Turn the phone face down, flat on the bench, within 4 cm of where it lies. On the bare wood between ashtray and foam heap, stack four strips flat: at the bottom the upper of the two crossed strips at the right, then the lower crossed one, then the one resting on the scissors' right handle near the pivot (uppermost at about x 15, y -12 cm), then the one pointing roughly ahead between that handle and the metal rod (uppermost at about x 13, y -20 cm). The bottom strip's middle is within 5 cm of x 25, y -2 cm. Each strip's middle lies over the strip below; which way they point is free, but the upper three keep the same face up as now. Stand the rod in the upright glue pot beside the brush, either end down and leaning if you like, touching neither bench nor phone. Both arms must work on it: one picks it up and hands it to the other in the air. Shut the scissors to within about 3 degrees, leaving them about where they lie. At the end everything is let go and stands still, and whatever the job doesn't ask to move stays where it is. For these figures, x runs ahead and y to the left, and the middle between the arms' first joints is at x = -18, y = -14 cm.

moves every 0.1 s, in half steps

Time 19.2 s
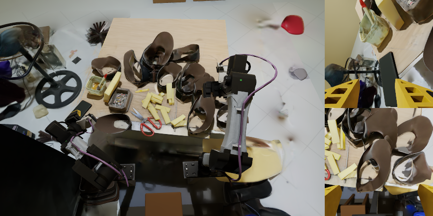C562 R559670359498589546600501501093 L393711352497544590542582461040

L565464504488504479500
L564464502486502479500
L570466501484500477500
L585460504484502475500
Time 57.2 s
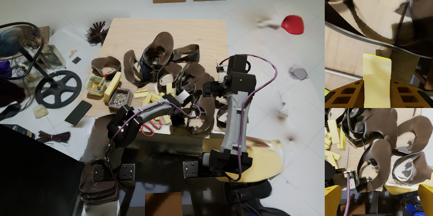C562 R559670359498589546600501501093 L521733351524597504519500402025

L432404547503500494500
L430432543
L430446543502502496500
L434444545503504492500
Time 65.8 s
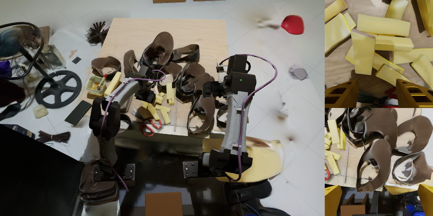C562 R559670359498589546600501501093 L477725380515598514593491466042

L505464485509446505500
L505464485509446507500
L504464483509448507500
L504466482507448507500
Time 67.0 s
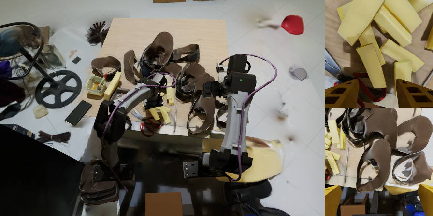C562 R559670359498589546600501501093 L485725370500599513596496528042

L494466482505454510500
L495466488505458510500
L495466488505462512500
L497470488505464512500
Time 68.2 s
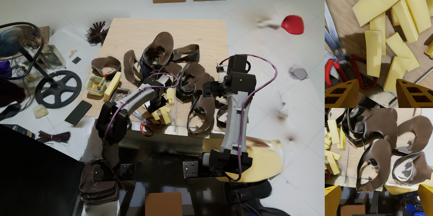C562 R559670359498589546600501501093 L487722366494599511583499555042

L490490501503498508500
L492496499501498506500
L494500499
hold
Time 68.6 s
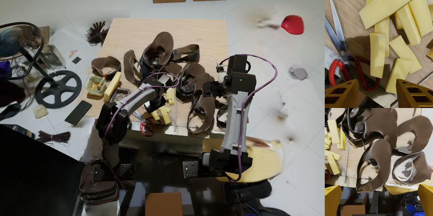C562 R559670359498589546600501501093 L485721366490599512582501557042

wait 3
L497528508
L493550513
L490564517
L493570513
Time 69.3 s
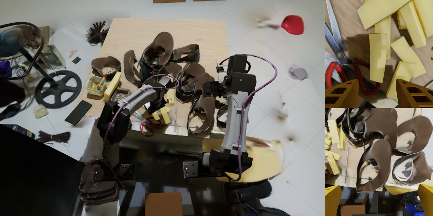C562 R559670359498589546600501501093 L485726366489599511582503557042

L493562515
L497552514504502496500
L499544512506502495500
L497540510504504496500
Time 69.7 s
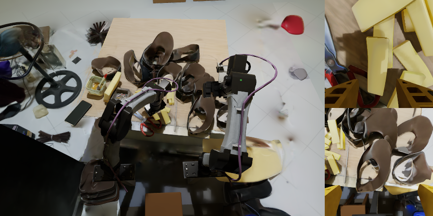C562 R559670359498589546600501501093 L485732366489599511582503557042

L497532508
L497530508
L497532506
L494534505
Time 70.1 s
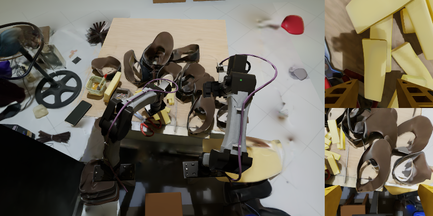C562 R559670359498589546600501501093 L485735367490599512582501557042

L492536503
L494530503
L494524503
L494518505
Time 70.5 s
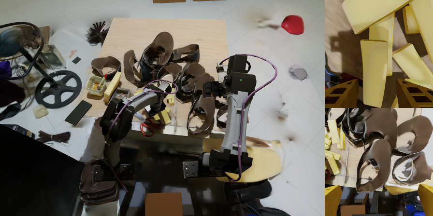C562 R559670359498589546600501501093 L485737367490599512582501557042

L494518503
L492518501
L492518501
L494514501
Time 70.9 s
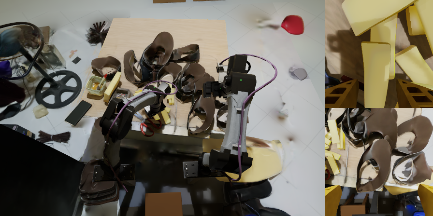C562 R559670359498589546600501501093 L484738367490599512582502557042

L498508502
L502502502
hold
hold
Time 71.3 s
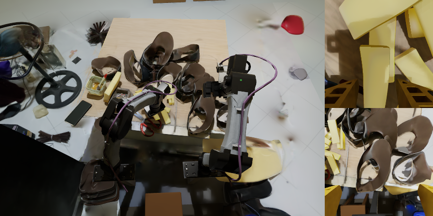C562 R559670359498589546600501501093 L484739368491599513583501556042

hold
hold
hold
L502500498500498500495
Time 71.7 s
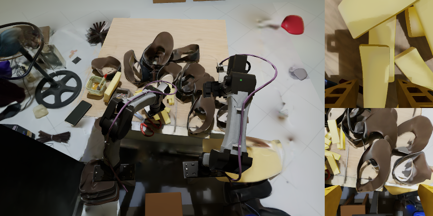C562 R559670359498589546600501501093 L484739368491599512583501556042

L500500498500498500495
L500500498500498500492
L500500498500498500492
L500498500500498500492
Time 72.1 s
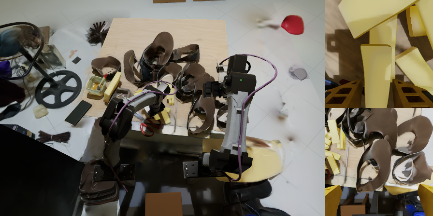C562 R559670359498589546600501501093 L484739368491599512583501556031

L500498500500498500492
L502498500500500500492
L502498500500500500492
L502498500500500500492
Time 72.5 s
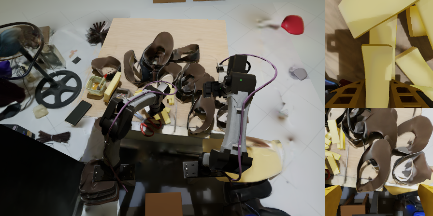C562 R559670359498589546600501501093 L484739368491599512583501556023

L500498500500500500492
L500498500500500500495
L500498500500500500495
L500486500500500500506
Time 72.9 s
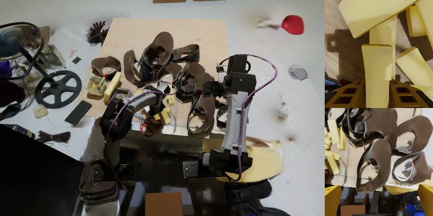C562 R559670359498589546600501501093 L484739368491599512583501556023

L500474500
L500444500
L500412502
L501402506502504500500
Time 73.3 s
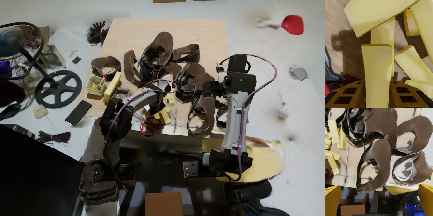C562 R559670359498589546600501501093 L484735368490599511583502556023

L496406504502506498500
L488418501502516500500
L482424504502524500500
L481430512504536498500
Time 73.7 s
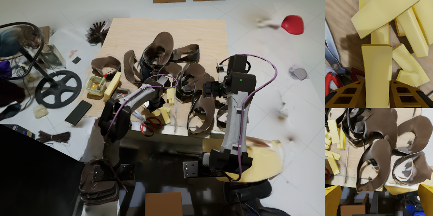C562 R559670359498589546600501501093 L484728369490599511586503551023

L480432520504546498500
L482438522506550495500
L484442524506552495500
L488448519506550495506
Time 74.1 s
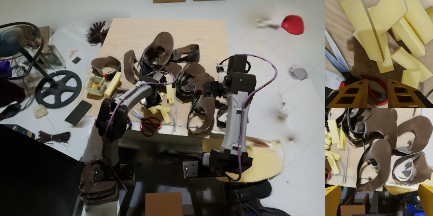C562 R559670359498589546600501501093 L480725372493599511594503534019

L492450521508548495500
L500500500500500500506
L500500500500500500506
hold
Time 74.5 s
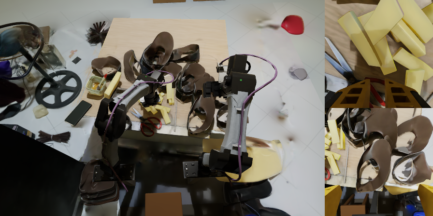C562 R559670359498589546600501501093 L479725373494599510596503527013

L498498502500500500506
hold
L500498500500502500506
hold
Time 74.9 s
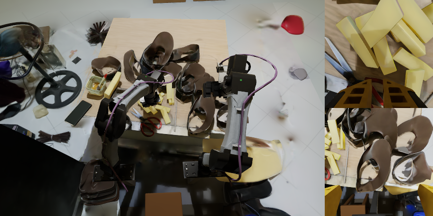C562 R559670359498589546600501501093 L479725373494599510596503527009

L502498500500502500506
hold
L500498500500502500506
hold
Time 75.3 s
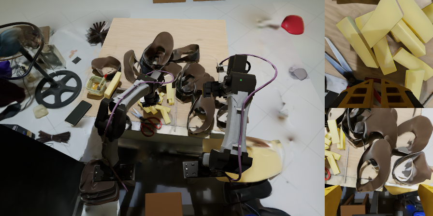C562 R559670359498589546600501501093 L479725373494599510596503527004

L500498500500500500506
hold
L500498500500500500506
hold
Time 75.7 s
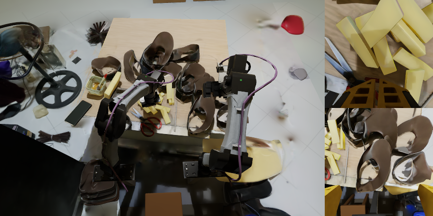C562 R559670359498589546600501501093 L479725373494599510596503527001

L500498500500500500506
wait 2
L490498501509490493514
L482498500519480484509
L474498499526470477512
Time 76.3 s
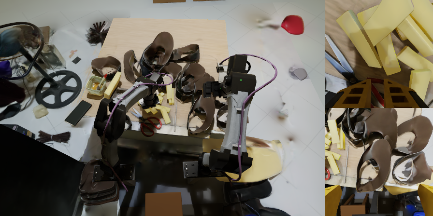C562 R559670359498589546600501501093 L477728370494599509595503530011

L473482511535462470506
L480470526545460465514
L487472531547458463510
L497478530537470472505
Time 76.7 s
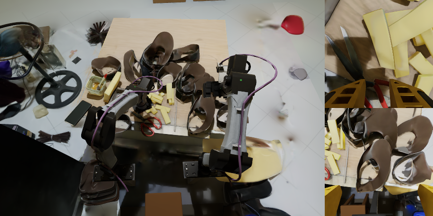C562 R559670359498589546600501501093 L471728368501598520589491544025

L499478532535472472509
L499478532534472475509
L492480525534472475505
L490474525534472475509
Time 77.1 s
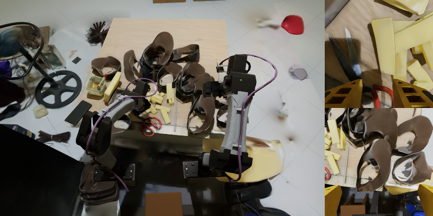C562 R559670359498589546600501501093 L469728369505595531581478554035

L491472527536472474509
L491472527536472474505
L495474527532476477500
L501472528526484481500
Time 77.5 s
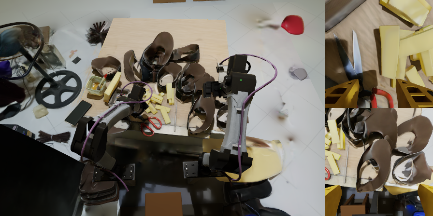C562 R559670359498589546600501501093 L466728369508592539574468560042

L505472528523490486500
L505474526519492488500
L504476520517494490500
L502478518515494490500
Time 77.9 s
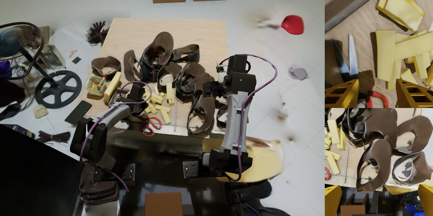C562 R559670359498589546600501501093 L466727370510590543571464560042

L504478516513496493500
L503484514509498493500
L503492508506498497500
hold
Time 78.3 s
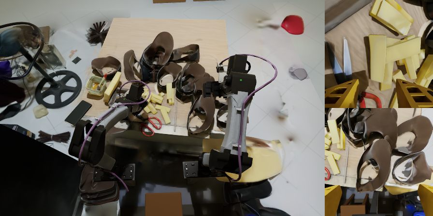C562 R559670359498589546600501501093 L467725372512587548569458559042

hold
hold
hold
L501522512500502496500
L502538524499504494500
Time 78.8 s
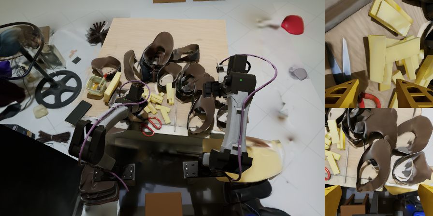C562 R559670359498589546600501501093 L467725373513586549568457559042

L503546528497504492500
L507554527495506494500
L512552521496508496500
L514544517498508498500
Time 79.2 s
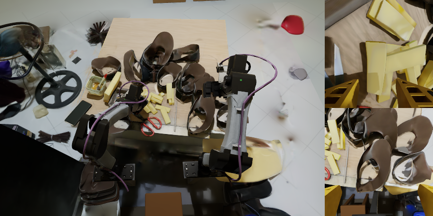C562 R559670359498589546600501501093 L467730377515586549566454560042

L511540513498508500500
L507536509496506500500
L507536507496506502500
L507536507496506502500
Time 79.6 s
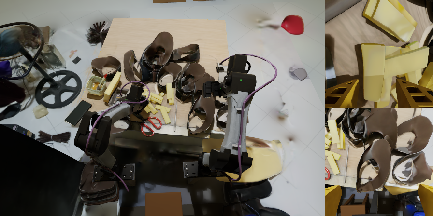C562 R559670359498589546600501501093 L468733378517585549566453559042

L507538507496506502500
L507536505494506503500
L506536501494506503500
L506530499494506503500
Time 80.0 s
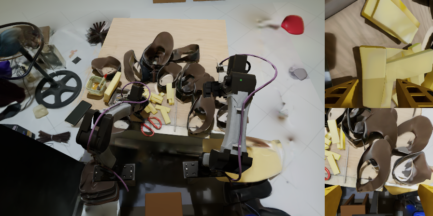C562 R559670359498589546600501501093 L469735380517585549566453559042

L504526500494506503500
L504524498494506503500
L504524498494506503500
L504524498494506503500
L504524498494506503500
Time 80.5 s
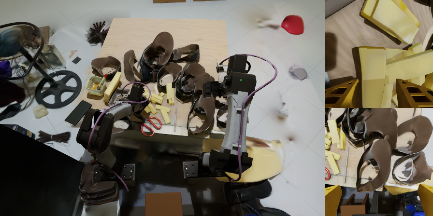C562 R559670359498589546600501501093 L469736380517586549566454559042

L504520498494506503500
L502510500
hold
L502496504
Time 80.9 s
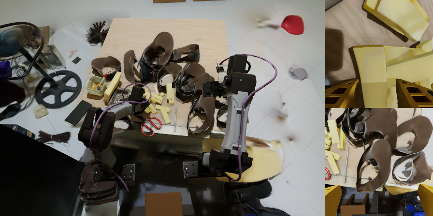C562 R559670359498589546600501501093 L469739379517587546568455559042

L500496504
L500496504
L500496504
L500496504
L500496504
L500496504
L500496502
hold
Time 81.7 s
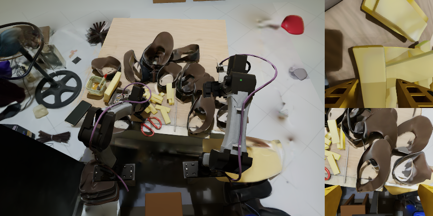C562 R559670359498589546600501501093 L469738379517587547568455558042

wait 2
L500498500500498500495
L500498500500498500495
L500500500500498500492
L500500500500498500492
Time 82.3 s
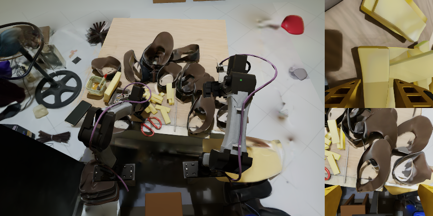C562 R559670359498589546600501501093 L469738379517587547568455558034

L500500498500498500492
L500500498500498500492
L500500498500498500492
L500500498500500500492
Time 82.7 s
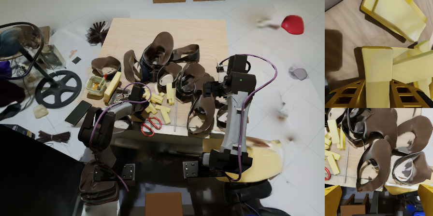C562 R559670359498589546600501501093 L469738379517587547568455558024

L498500500500500500492
L498500500500500500495
L500500498500500500495
L500488498500500500506
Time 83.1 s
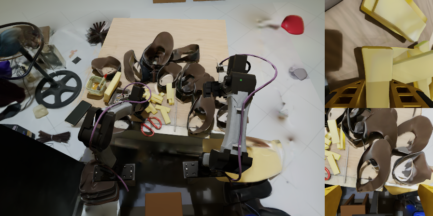C562 R559670359498589546600501501093 L469738379517587547568455558023

L500476498
L498446500
L500416500
L498408500502504502500
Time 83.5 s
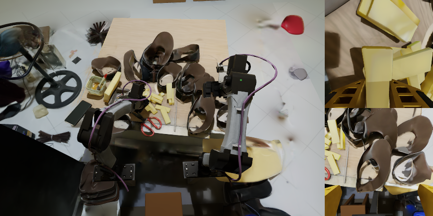C562 R559670359498589546600501501093 L470732381517587547568455558023

L498418496502508502500
L493444491499518506500
L493462487495528511500
L493468491495540515500
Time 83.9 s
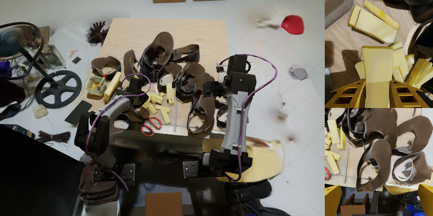C562 R559670359498589546600501501093 L469724382518587547572456554023

L496466498498550516500
L498474498498552516500
L500486496496552517500
L499502492494550517500
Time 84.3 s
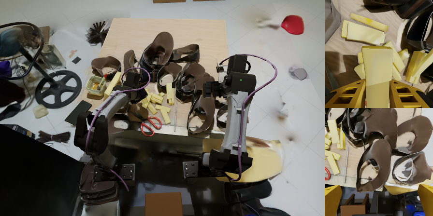C562 R559670359498589546600501501093 L469718384521587545584460537023

L499510490491546515500
L499512490491546515500
L499508492493546515500
L502504496495548513500
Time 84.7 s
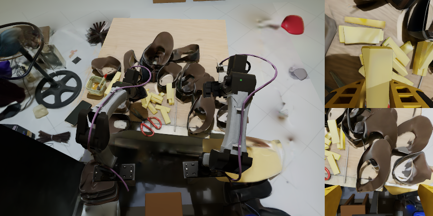C562 R559670359498589546600501501093 L468718385523589539592467521023

L500506496495548513500
L500506496493550515500
L499508494493552515500
L501508494493554515500
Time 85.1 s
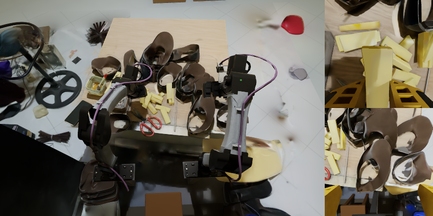C562 R559670359498589546600501501093 L468717386524591534596473501023

L499510492491556515500
L499512492492558517500
L499512490492560517500
L499514488492562517500
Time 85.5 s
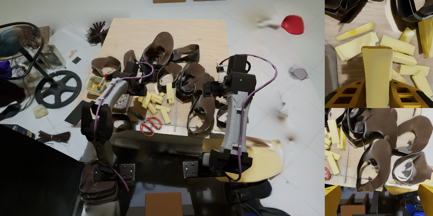C562 R559670359498589546600501501093 L468717388524593528596482478023

L497514488492564517500
L497514488490564517500
L497514486490562517500
L496514484489558515500
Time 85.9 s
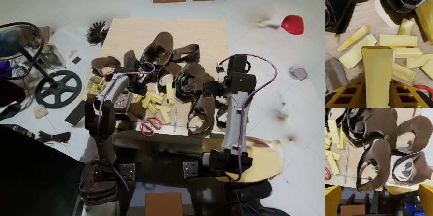C562 R559670359498589546600501501093 L468717390523595522588490453023

L494514482489556515500
L494514484489554515500
L492516485489554515500
L492516485490552517500
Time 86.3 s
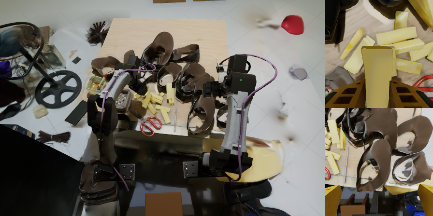C562 R559670359498589546600501501093 L468717391522596517576494436023

L490518485488552517500
L490516485488552519500
L490516485488552519500
L490518481488552519500
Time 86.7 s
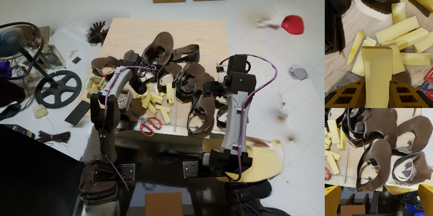C562 R559670359498589546600501501093 L467717393517598513559500419023

L488518481488552519500
L490518477487540515500
L494516477487526509500
L497516474487516507500
